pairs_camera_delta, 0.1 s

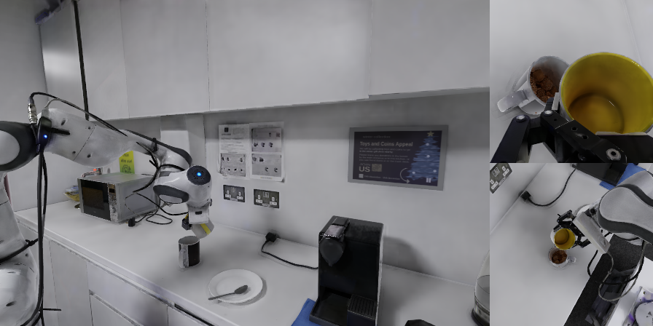R -195 232 1009, -17 58 79, 58 -59 56, 84. Camera 554, -2 -99 -13

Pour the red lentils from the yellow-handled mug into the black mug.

position x=+18 y=+6 z=-23 rotation rx=-5.4 ry=+14.4 rz=+19.9 grip=-40
